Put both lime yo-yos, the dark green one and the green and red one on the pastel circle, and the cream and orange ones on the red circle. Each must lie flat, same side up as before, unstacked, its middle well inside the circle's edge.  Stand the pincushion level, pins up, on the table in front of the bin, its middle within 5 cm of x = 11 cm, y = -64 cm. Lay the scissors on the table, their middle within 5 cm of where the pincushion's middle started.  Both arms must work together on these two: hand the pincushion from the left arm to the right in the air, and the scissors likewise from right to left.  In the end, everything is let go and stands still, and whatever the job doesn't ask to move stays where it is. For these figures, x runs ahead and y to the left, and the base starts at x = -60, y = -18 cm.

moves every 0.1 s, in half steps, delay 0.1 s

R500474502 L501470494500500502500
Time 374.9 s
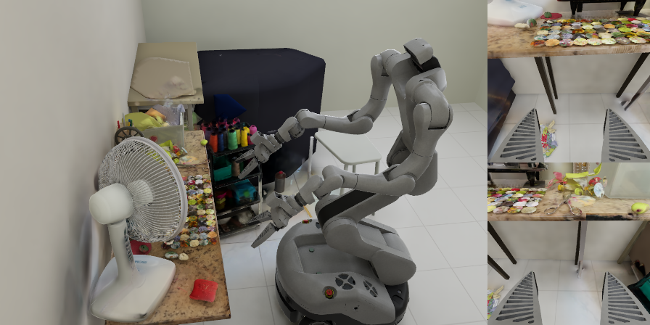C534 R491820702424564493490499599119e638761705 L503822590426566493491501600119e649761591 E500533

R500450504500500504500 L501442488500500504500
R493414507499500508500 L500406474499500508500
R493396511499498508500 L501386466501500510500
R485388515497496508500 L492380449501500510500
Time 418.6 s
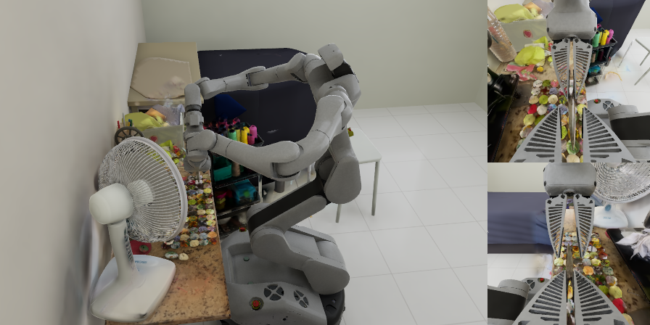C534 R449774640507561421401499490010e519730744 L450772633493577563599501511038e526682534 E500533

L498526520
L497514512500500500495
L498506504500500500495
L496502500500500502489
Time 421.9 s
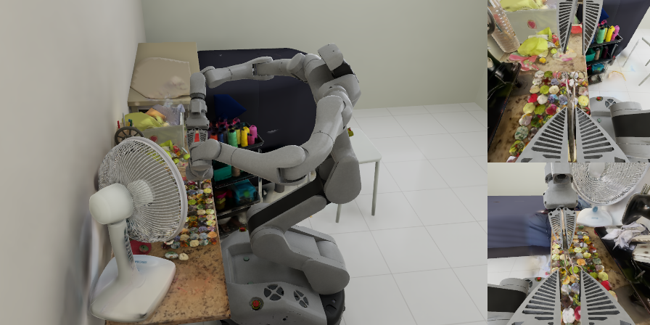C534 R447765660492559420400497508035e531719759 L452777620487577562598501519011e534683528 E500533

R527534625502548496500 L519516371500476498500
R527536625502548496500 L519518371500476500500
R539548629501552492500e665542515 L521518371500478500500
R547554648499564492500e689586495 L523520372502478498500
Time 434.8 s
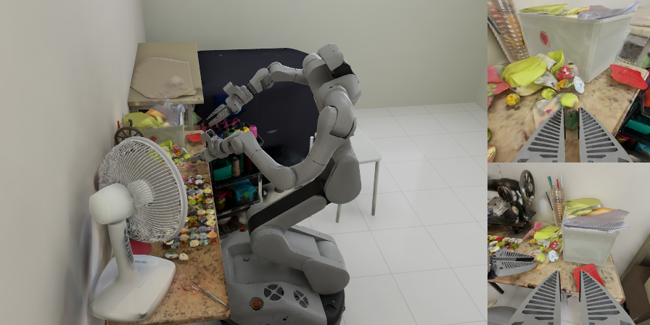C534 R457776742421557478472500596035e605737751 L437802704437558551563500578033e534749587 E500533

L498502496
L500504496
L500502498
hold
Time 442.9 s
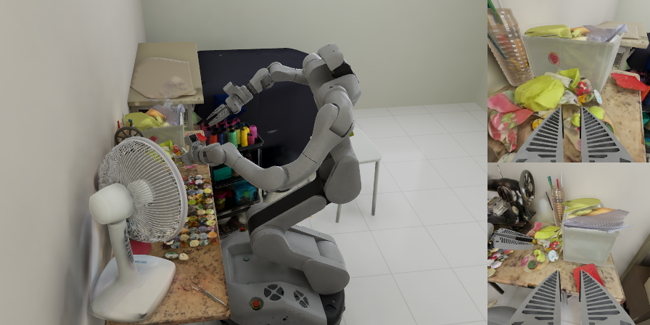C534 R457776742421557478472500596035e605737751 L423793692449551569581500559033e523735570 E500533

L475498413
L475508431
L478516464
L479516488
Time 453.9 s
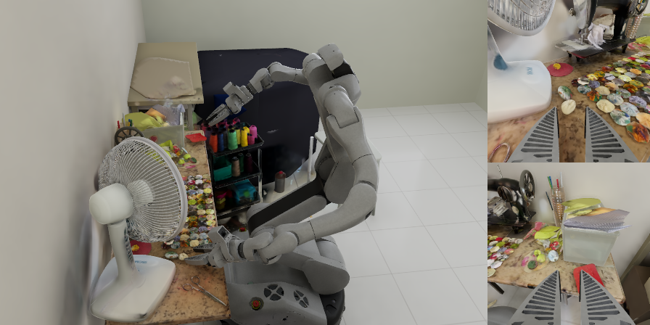C534 R457776742421557478472500596035e605737751 L445801544425552541548500588049e586720525 E500533

L463510510
L467508509
L481502504500500502495
L490496501500500502495
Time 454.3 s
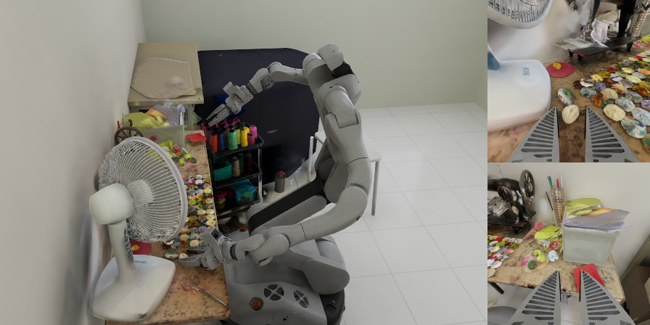C534 R457776742421557478472500596035e605737751 L440804546424551541548501588047e581723526 E500533

L498498500500500500489
L500498500500500500489
L500500500500500500489
L500500500500500500489
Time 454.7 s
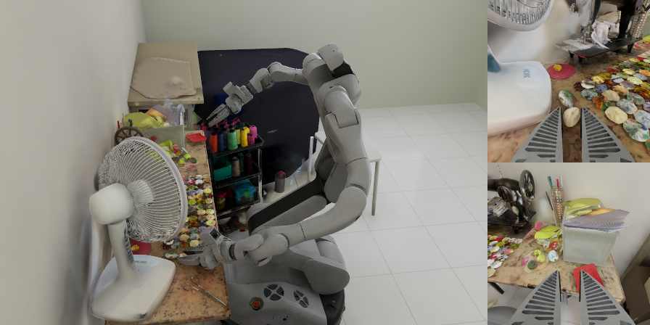C534 R457776742421557478472500596035e605737751 L440804546424551541548501588030e581724526 E500533

L500500500500500500489
L500500500500500500489
L500500500500500500489
L500500500500500500490
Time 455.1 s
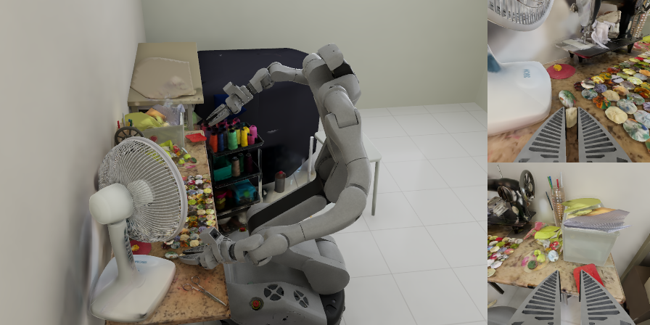C534 R457776742421557478472500596035e605737751 L440804546424551541548501588019e581724526 E500533

L500500500500500500495
L500500500500500500495
L500500500500500500495
L500500500500500500505
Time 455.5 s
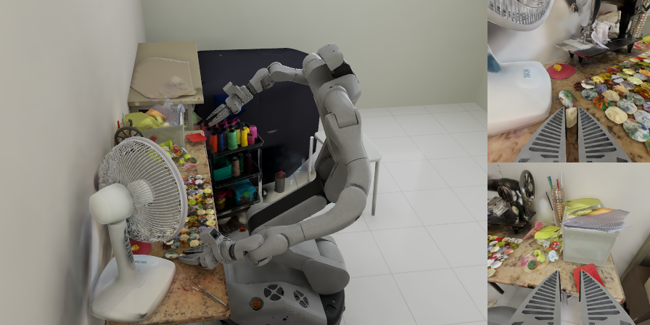C534 R457776742421557478472500596035e605737751 L440804546424551541548501588019e581723526 E500533

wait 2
L502476498
L504452498
L508450501
L512462501
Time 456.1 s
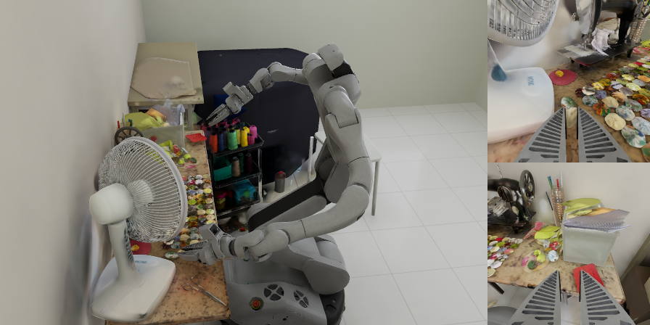C534 R457776742421557478472500596035e605737751 L440796545424550540547502588019e584720525 E500533

L505464509500490498500
L496464518500482498500
L488484535502484496500
L478492536502484496500
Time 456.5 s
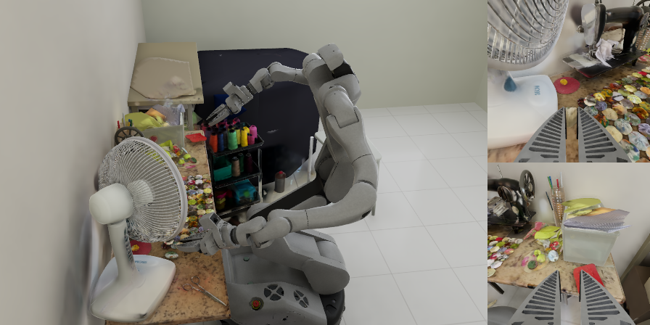C534 R457776742421557478472500596035e605737751 L438789547420551532539502592019e586719524 E500533

L448500539502488500500
L423508542502492500500
L404508532502494502500
L399506524e415544525
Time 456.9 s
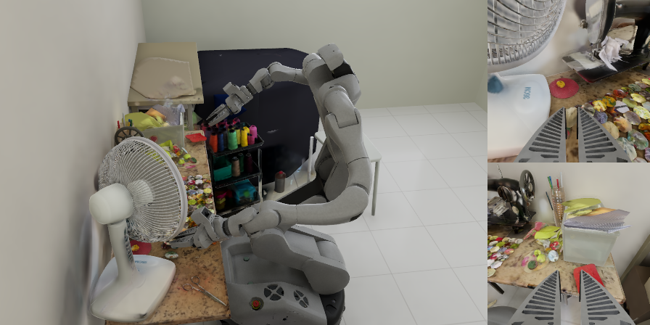C534 R457776742421557478472500596035e605737751 L427793555420553528533500595019e578724527 E500533

L405508520
L411508525
L430508519
L444504514
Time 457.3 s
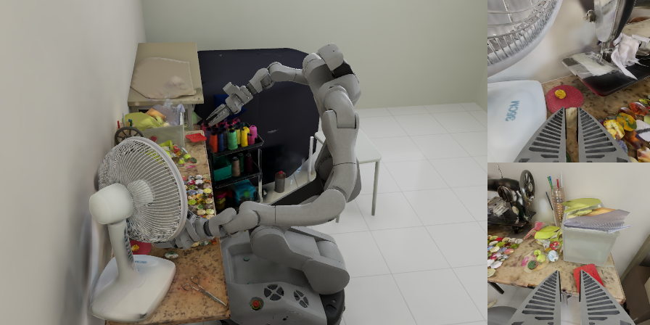C534 R457776742421557478472500596035e605737751 L411798559419552527532501595019e564730531 E500533

L456512514
L460516514
L465512512
L469510511
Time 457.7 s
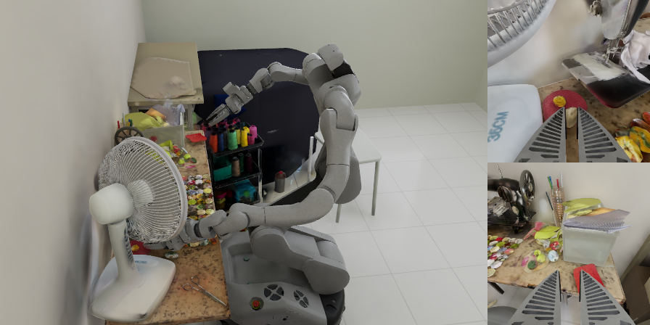C534 R457776742421557478472500596035e605737751 L404802561419552527531501595019e557732535 E500533

L481504508
L491498505
L498496504500500500515
L498498502500500500515
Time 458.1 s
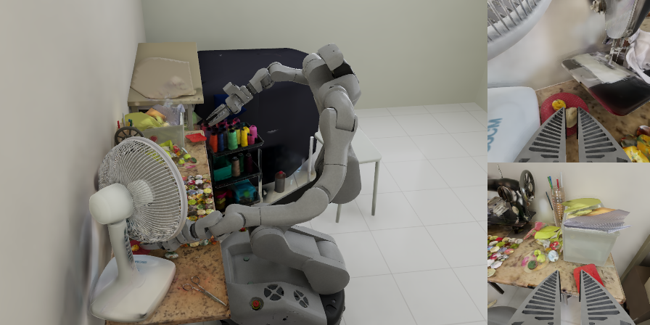C534 R457776742421557478472500596035e605737751 L402802562418551527531500595024e554733536 E500533

L500500502500500500510
hold
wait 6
L517488494
L535474488
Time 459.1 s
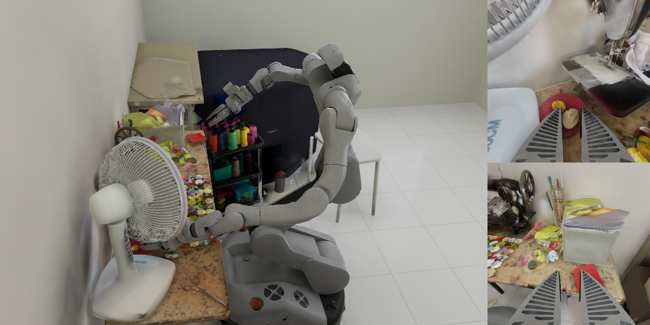C534 R457776742421557478472500596035e605737751 L402801562418551527532501595033e556732535 E500533

L548470481
L554476483
L569478479
L581478474
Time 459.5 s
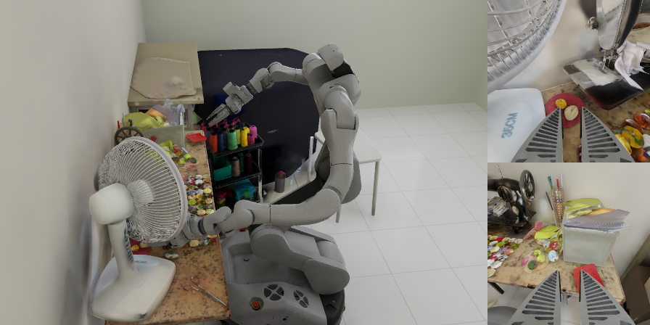C534 R457776742421557478472500596035e605737751 L412793558418550527531501595033e566729531 E500533

L595482472
L601484472
L593494479499494494513
L580500488499488494513
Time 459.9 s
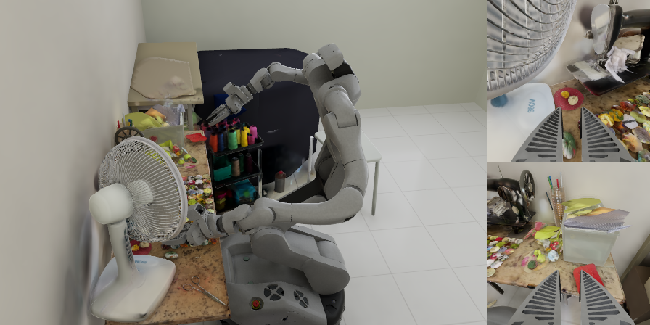C534 R457776742421557478472500596035e605737751 L428786551417550524529502596038e582725527 E500533

L562506498501482494507e563514513
L548510503503476492500e550530521
L533510507503472492500
L521504508503472494500
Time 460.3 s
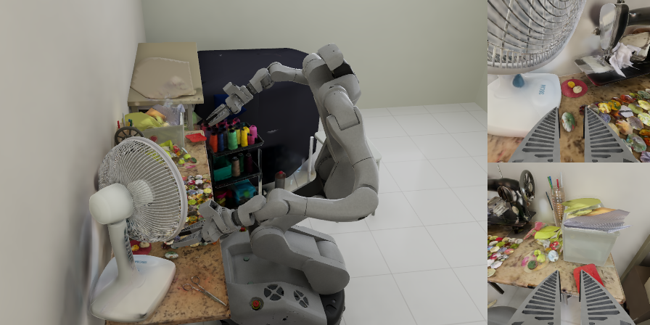C534 R457776742421557478472500596035e605737751 L437787549416554510512502599045e592728529 E500533

L513502509503472494500
L509502511502470496500
L503502512502470496500
L501502512502472496500
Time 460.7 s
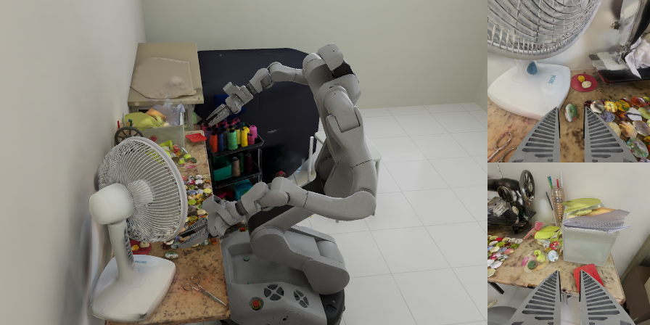C534 R457776742421557478472500596035e605737751 L440789550419557491490502600045e592737536 E500533

L493508509502480498500
L489516507502488500500
L488522499502494500500
L488524497
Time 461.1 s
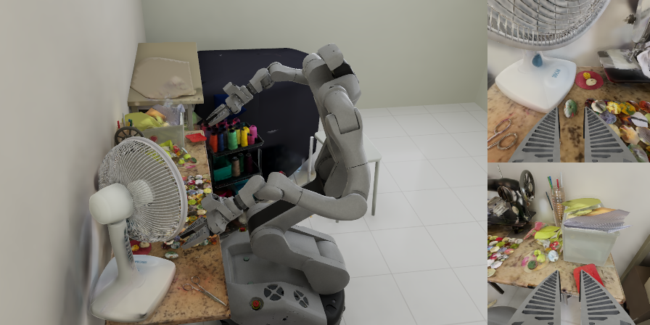C534 R457776742421557478472500596035e605737751 L440793551421559484481501598045e589744541 E500533

L492514497
L496504498
hold
hold
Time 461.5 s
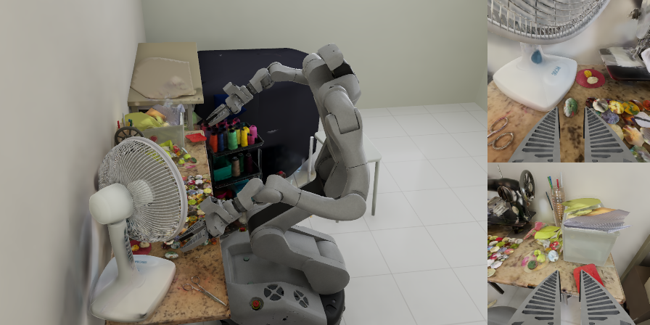C534 R457776742421557478472500596035e605737751 L439795551421559484480501598045e587745542 E500533

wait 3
L480514496
L465530492
L459534492
L461530488
L467524491
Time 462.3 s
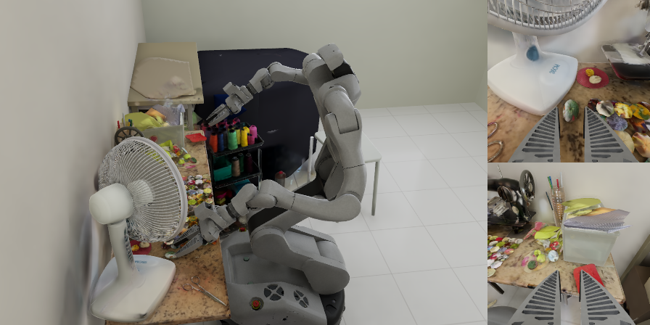C534 R457776742421557478472500596035e605737751 L432801549421559484480501598045e583745542 E500533

L473518493
L484508498500500500495
L494502501500500500495
L500500504500500500489
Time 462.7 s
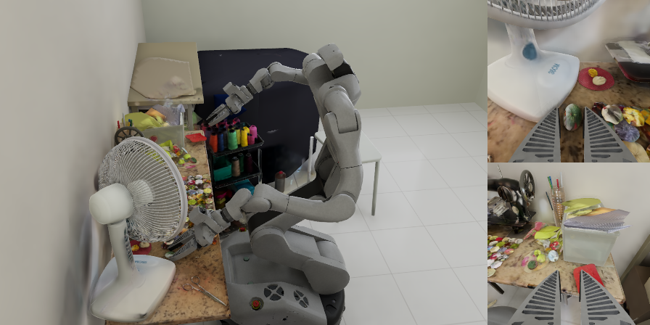C534 R457776742421557478472500596035e605737751 L428803548420558483480501598040e579745542 E500533

L500502502500500500489
L500502502500500500489
L502502502500500500489
L500502502500500500489
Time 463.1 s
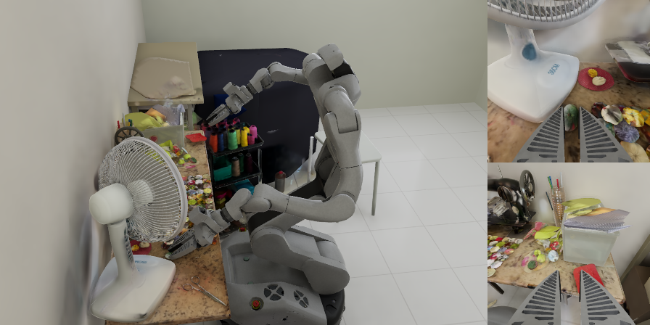C534 R457776742421557478472500596035e605737751 L428803548420558483480501598020e579745542 E500533

L500500502500500500489
L502500500500500500492
L500500500500500500493
L500500500500500500495
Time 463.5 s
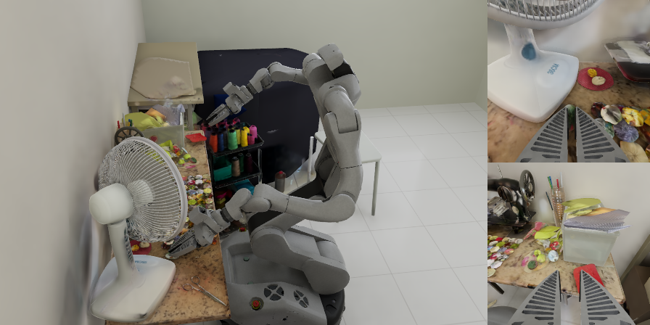C534 R457776742421557478472500596035e605737751 L428804548420558483480501598012e579746542 E500533

L500500500500500500495
L500500500500500500505
hold
hold
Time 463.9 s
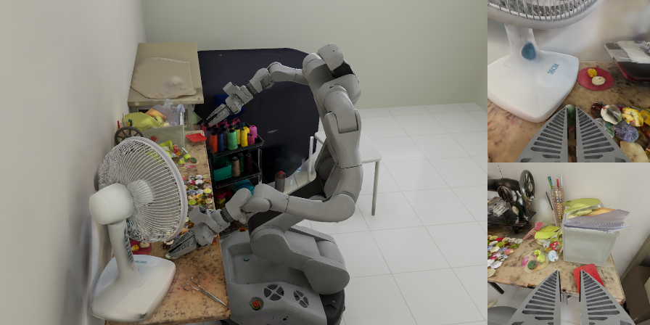C534 R457776742421557478472500596035e605737751 L428804548420558483480501598012e579745542 E500533

hold
L502476500
L504452500
L507450509
L509456515
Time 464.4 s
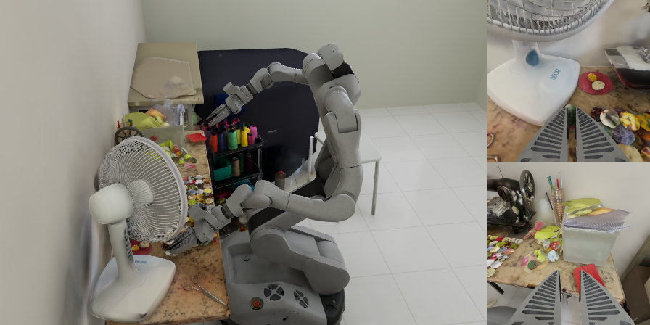C534 R457776742421557478472500596035e605737751 L429797548420558483480501598012e579745542 E500533

L509470547500510500500
L506480577500518500500
L507494611502524498500
L507498629502528498500
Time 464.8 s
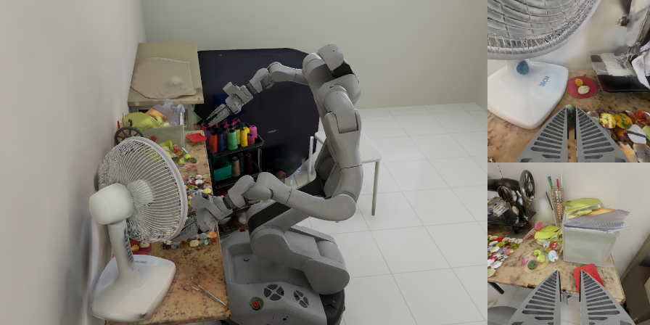C534 R457776742421557478472500596035e605737751 L431792562419558491489501599012e579745542 E500533

L506498637500530500500
L504496633500530500500
L503494631500532500500
L499492629498532502500e467508513
